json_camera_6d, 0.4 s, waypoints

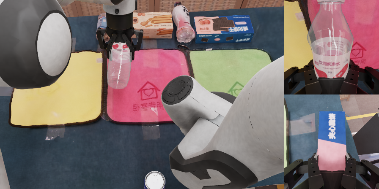R 215 161 775, 46 52 72, -15 84 -52, 45. L -66 -119 885, -2 76 65, 100 5 -3, 54. Camera 813, 0 -52 -85
{"right": {"position": [0.215, 0.161, 0.775], "rotation": [0.876, -0.128, -0.464, -0.150, 0.843, -0.516], "gripper": 0.045}, "left": {"position": [-0.066, -0.119, 0.885], "rotation": [0.056, -0.649, 0.758, 0.998, 0.051, -0.030], "gripper": 0.054}}

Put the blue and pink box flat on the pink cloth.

{"right": {"position": [0.143, 0.084, 0.813], "rotation": [0.881, -0.179, -0.438, -0.087, 0.848, -0.523], "gripper": 0.005}, "left": {"position": [-0.174, -0.112, 0.805], "rotation": [0.349, -0.803, 0.483, 0.937, 0.300, -0.177], "gripper": 0.014}}
